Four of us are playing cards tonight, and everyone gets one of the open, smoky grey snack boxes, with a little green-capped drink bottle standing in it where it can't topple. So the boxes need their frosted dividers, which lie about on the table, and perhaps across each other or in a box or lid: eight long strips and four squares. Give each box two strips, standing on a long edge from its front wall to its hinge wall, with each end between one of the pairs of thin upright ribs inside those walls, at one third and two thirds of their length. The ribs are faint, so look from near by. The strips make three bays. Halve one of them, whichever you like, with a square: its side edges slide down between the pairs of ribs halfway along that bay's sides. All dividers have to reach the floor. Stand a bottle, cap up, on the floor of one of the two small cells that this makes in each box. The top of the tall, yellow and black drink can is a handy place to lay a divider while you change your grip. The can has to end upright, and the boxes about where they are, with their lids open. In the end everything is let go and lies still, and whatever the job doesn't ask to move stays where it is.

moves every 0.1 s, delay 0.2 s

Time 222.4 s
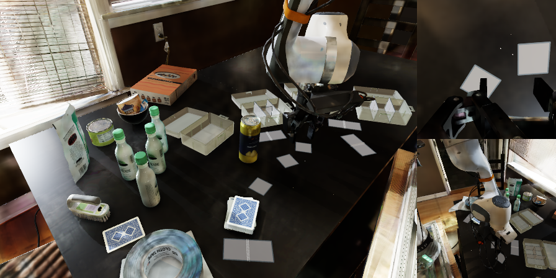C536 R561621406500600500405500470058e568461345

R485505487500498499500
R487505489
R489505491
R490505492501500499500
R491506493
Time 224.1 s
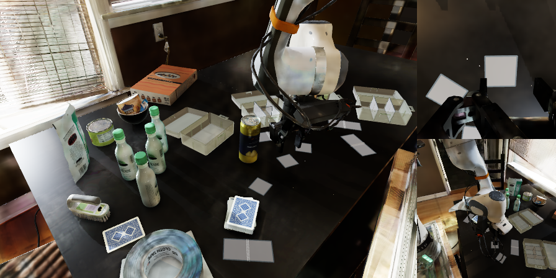C536 R551623399500600500406499465058e565462342

hold
hold
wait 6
R503508501500499500500
R504516502
R506521502
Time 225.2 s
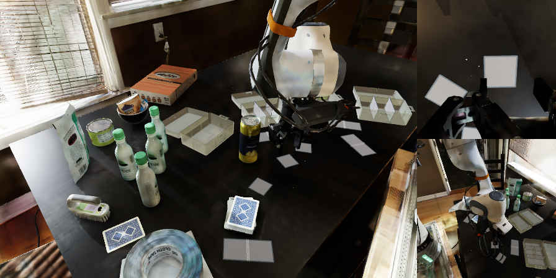C536 R551624399500600500406500466058e563463343

R506521503
R505521504499497500500
R502520504500497500500
R500518504
R500517503
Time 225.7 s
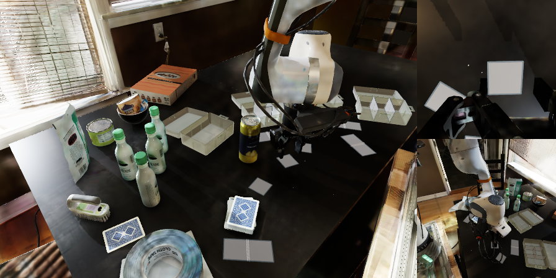C536 R553628398500600500406500466058e561466346

R500516503
R500514503
R500513503
R500512503
R500510503
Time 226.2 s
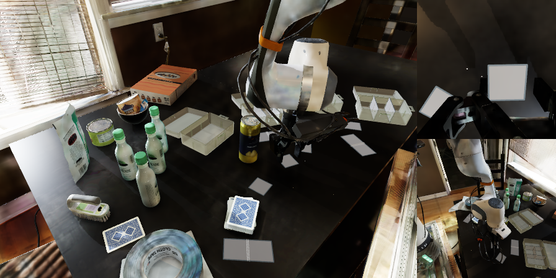C536 R553633398500600500406500466058e559469349

R500508503
R501506502
R501505502
R501505502
R500504502
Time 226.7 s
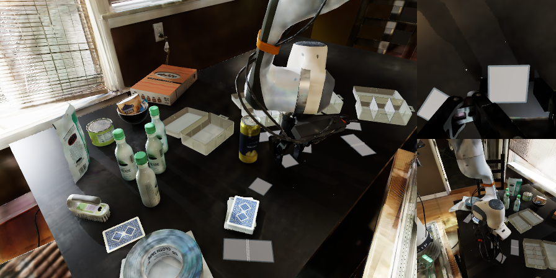C536 R552634399500600501406500465058e558471350

R500503502
R500502501
hold
hold
hold
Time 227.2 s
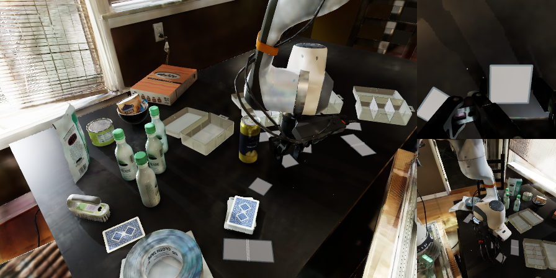C536 R553635399500600500407500464058e558472352

hold
R500499499500500500460
R500499499500500500460
R501500499499500500460
R503498498499500499460
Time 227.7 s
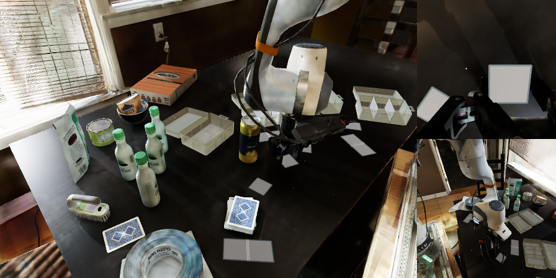C536 R552635399500600501407500464052e558472352

R502498498499500499460
R502498498499500499460
R502498498
R502498498
R502498498
R502498498
R502491497
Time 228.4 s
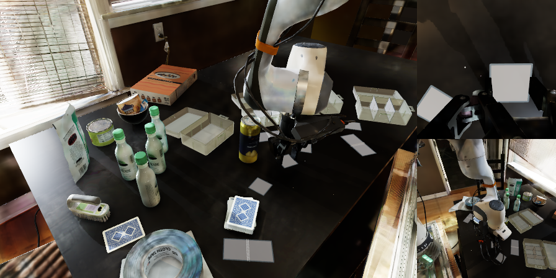C536 R552635400499600501407500464048e558471351

R501483495
R498464495499494500490
R493447495498487501490
R487433494498481503490
R484425491497479504490
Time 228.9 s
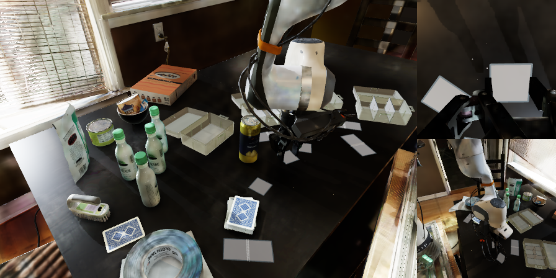C536 R553631402503600502409503460048e560469347

R482424489497478504490
R482426488496478504490
R476431489495478504490
R470436491495478504490
R462455497495479504490
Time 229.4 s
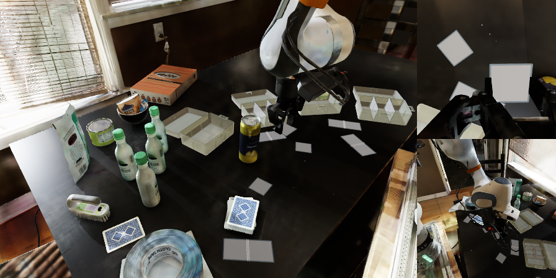C536 R547606405504600504424506435048e575455336

R458470502496482504490
R460484508498484502490
R467493509499487500490
R472502508499488499490
R477508508499490499490
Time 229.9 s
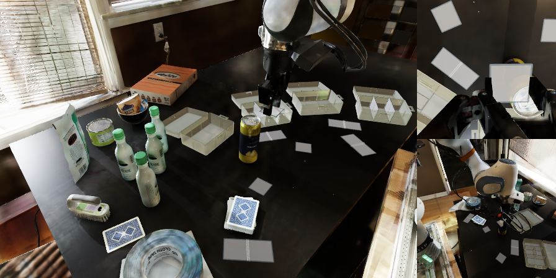C536 R536592405499600501441500420048e588449334

R481511508499491499490
R484511508498492499490
R486510508498493500490
R486508508498493500490
R486507507498494501490
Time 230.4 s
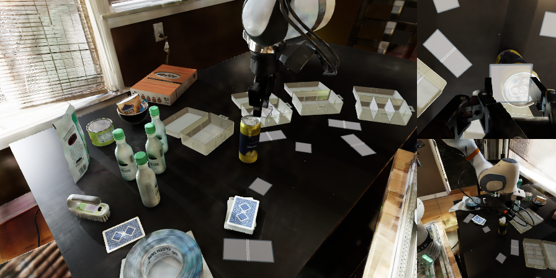C536 R529595406501600502449502414048e580452333

R486506507498494501490
R487505506498495501490
R489504505498496501490
R491503504498497501490
R492502502497498502490
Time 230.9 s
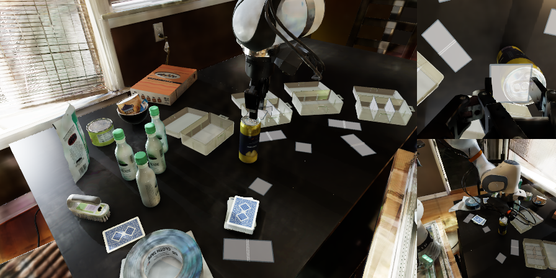C536 R527597407501600502455503411048e575454333

R493501502497499502490
R493500502497499502490
R493500502497499502490
R493500502
R496500502
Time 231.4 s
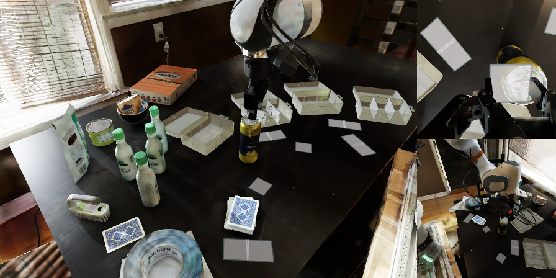C536 R526597408501600501456502410048e574455334

R498501501
hold
hold
hold
hold
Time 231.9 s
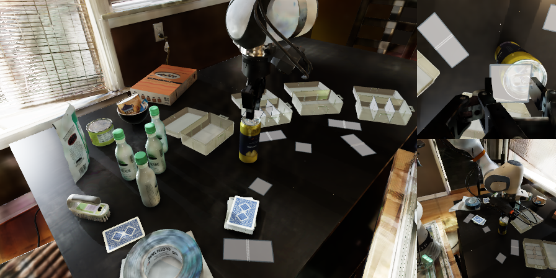C536 R525597408500600499456500410048e573455335

hold
R500502500
R500505500
R500505500
R500504501
R500502501501500500518
R500501502501500500518
R499500502501500500518
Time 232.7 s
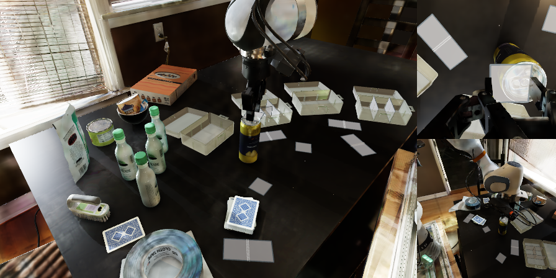C536 R525599408500600499456499410048e572456335

R499500502501500500512
R499500502
hold
hold
hold
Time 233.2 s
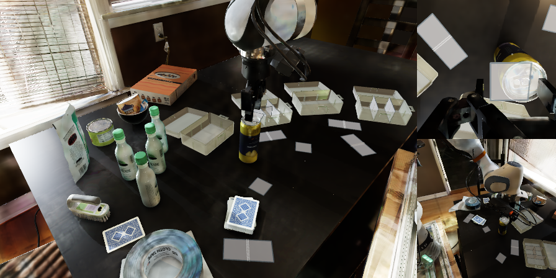C536 R525599408500600499456499410066e572456335

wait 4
R500493501
R500486500
R502479501
R504472501
R505474501492500504500
R506479499484500507500
R508485500477500510500
R507488503474500512500
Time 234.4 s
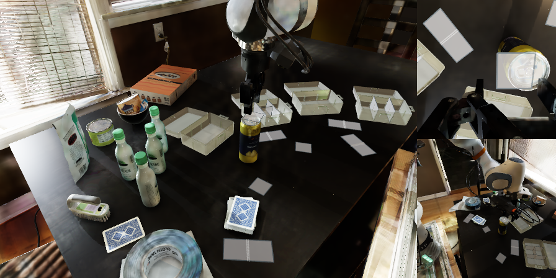C536 R524594411499600499456499410066e574455335

R505491504473499513494
R502495505474498513494
R501498506474498513492
R500500506474498512500
R500501507474498512493
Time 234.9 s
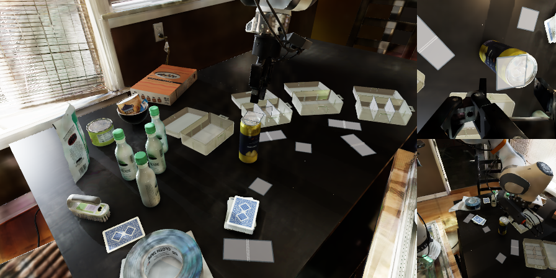C536 R528590412484594470458466416059e575457344

R499501508474497512500
R499502509473497512493
R499503509473498512500
R499505508473498512494
R499507507473498512500
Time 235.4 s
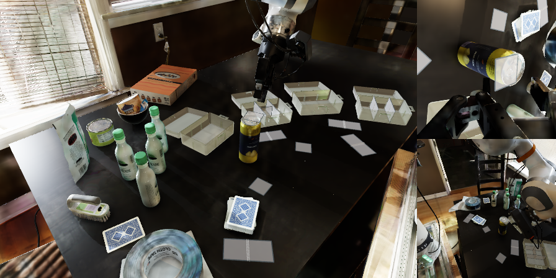C536 R529590414470576442466435432051e570467359

R499507506474498512492
R498507505474497513500
R498504504481497509500
R498503503481497509500
R498501502481497508500
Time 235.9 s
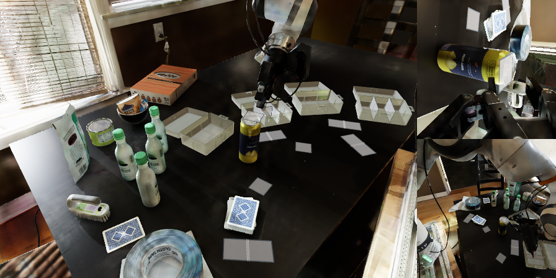C536 R530594416460550423478413455041e570484377

R497497501483497507500
R499499502482498508500
R500500502480498508500
R500499502482498507500
R501498503486498503500
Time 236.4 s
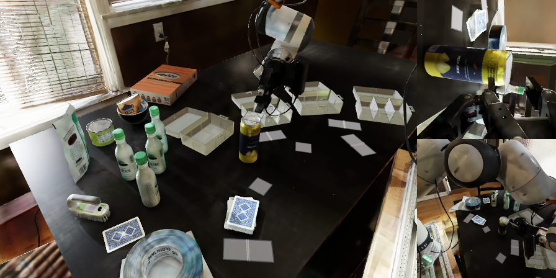C536 R529596416457529415489404473041e573499388

R500496503491498500500
R499492503494497498500
R498489502496497498500
R498488501497498497500
R500492501497498498500
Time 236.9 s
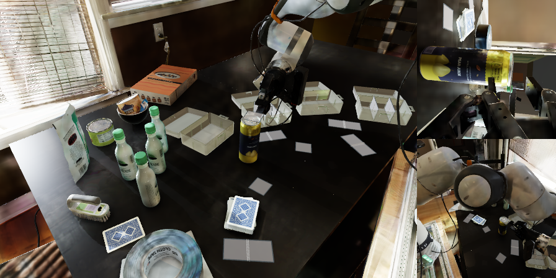C536 R529599416456516412495401484041e576510393

R501496499
R502500499
R503502499
R503503499
R502501500
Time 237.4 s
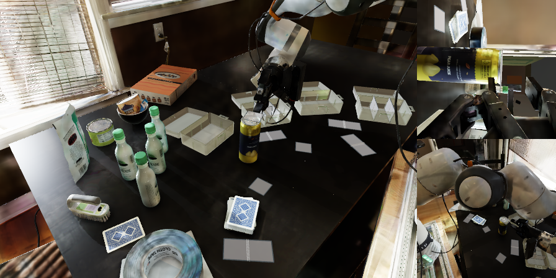C536 R528596417458514411494401487041e576510393

hold
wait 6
R497501491
R493503483
R491504479
R490504476
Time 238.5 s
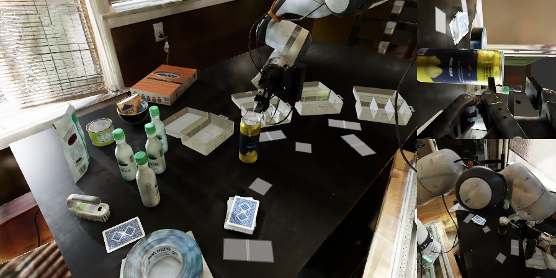C536 R529596416458514410494401487041e576511393

R492503480
R494502485503502500500
R496501491503503500460
R497501494504503500460
R497501495504503500461
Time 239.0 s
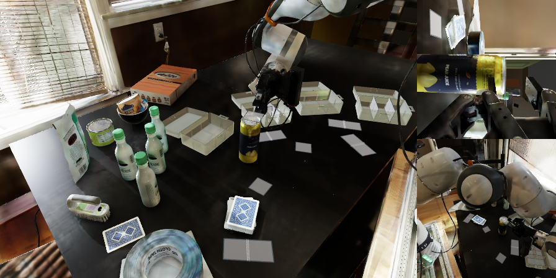C536 R527597411460512409494401490040e574510392

R497502495504503500472
R497503495504502500481
R498502494502502500491
R499502494
R500502495
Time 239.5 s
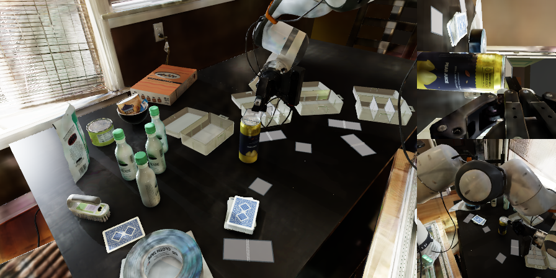C536 R526597411458514410494401487001e574508391

R501503497
R501502499
R501502501
R500502502
R500502502
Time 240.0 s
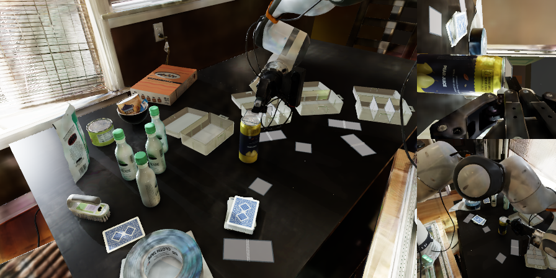C536 R526597409457514411494401487001e573505390

R500496502
R500490502
R511486511505499497499
R522482520509499495499
R526483520510499495499
R533487522511497494499
R537494522511497493499
R540500524512496493499
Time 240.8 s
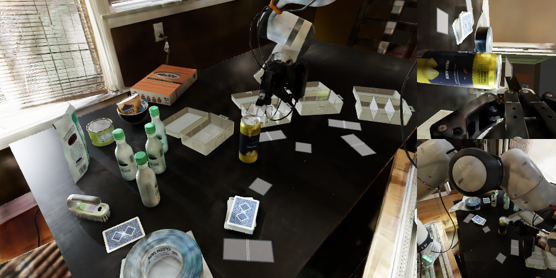C536 R531594415457522413491403479001e574502389

R532501517509496495499
R533501519509496495499
R535502521509496494499
R540502526511496493499
R532500522508496495499
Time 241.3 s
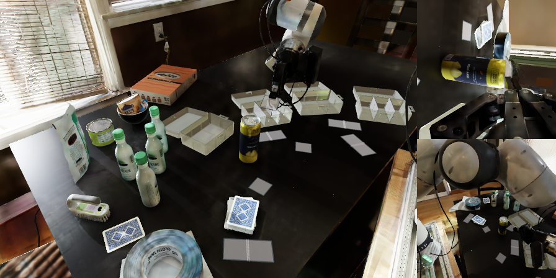C536 R542593424459537417485407466001e577497389

R533499524509496495499
R535500527510496494499
R539501531511495493499
R531500524508496495499
R533499525509496495499
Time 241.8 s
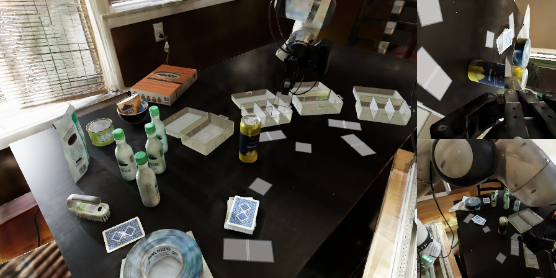C536 R553595433463550422479414454001e579495389

R536501527510496494499
R541501530511495493499
R532499524508496495499
R534499523508496495499
R538500522509496494499
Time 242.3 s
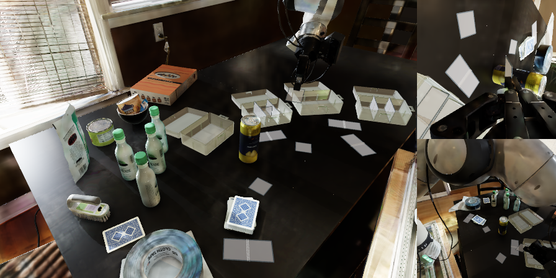C536 R565596442467562429475422443001e581494389

R544502524511495493499
R535500518508496495499
R536499515509496495499
R539500513509497495499
R545501513511497494499
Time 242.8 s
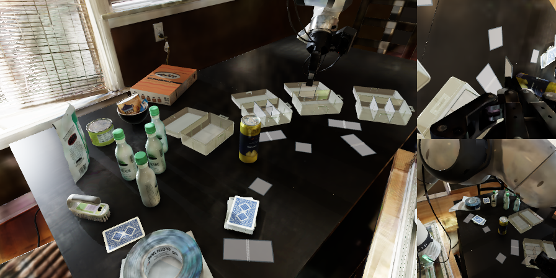C536 R578597451472573437472431433001e583492389

R536499508508497495499
R537498505508497495499
R539499504509496495499
R544500504511496494499
R534499501508497495499
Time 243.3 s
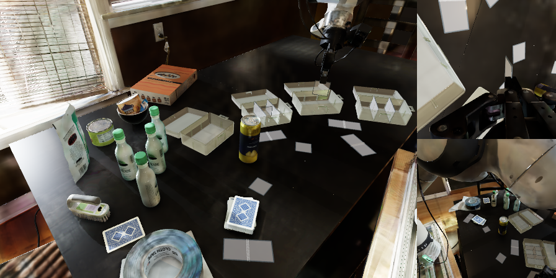C536 R592598457477582447469443424001e585489388

R535498498508497495499
R537499497509496495499
R544499497510496494499
R533498496508496495499
R534498496508496495499
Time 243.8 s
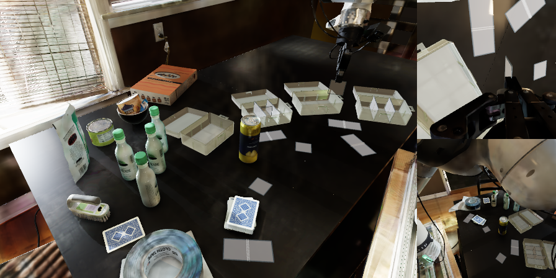C536 R607599459482589459467455417001e586484386

R536498497509496495499
R542499498511496494499
R532498496508496496499
R533498496508497496499
R535498498509496496499
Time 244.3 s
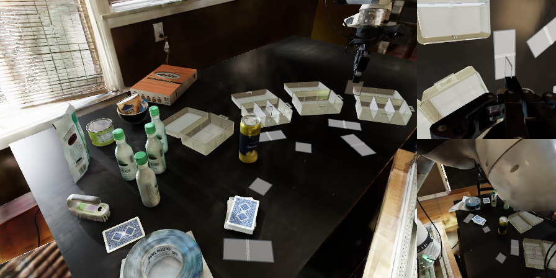C536 R622600460488595471466469411001e587480383

R540498500511496495499
R530498500509497497499
R530498500509497497499
R530499503510497498499
R531500505511497498499
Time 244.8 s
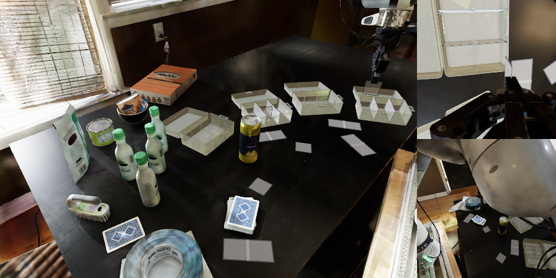C536 R637601460495598482466482408001e589477381

R529501505510497499499
R518500504507498500499
R511504505506498501499
R505507507505498501499
R504509507505498501499
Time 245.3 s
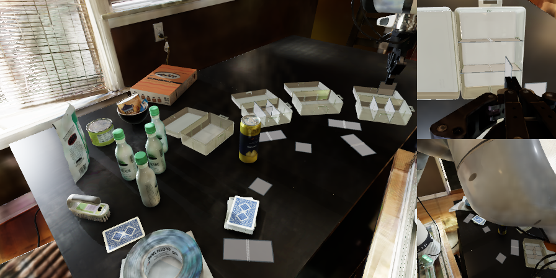C536 R649602459500600492467493406001e591475380

R503510508504498502499
R502510508504498502499
R502510509504498502499
R503511509503498501499
R502511509503498501499
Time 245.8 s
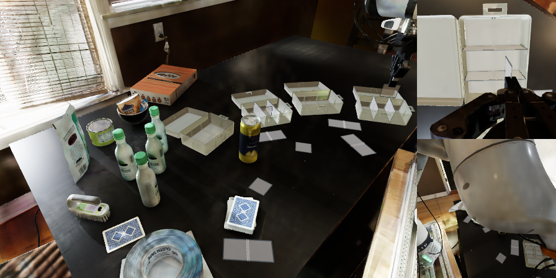C536 R653604459501600497467497406001e592475381

R501510510503498501499
R500509510502498501499
R499507509
R498506509
R498505510
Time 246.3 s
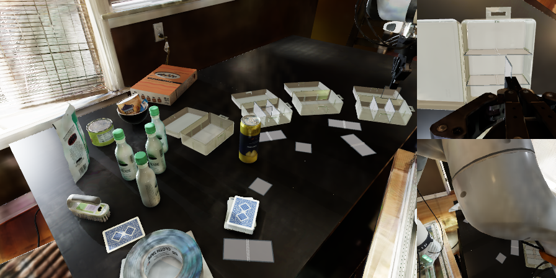C536 R654606459501600499467499405001e593475381

R498505510
R498504509
R500502509
R501501507
R501500505
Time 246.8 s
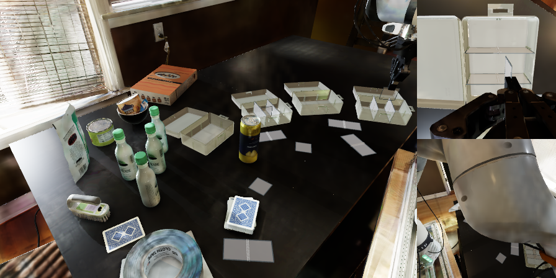C536 R653607460500600499469500405001e594476382

R500501502
hold
hold
R499500498
R499499498
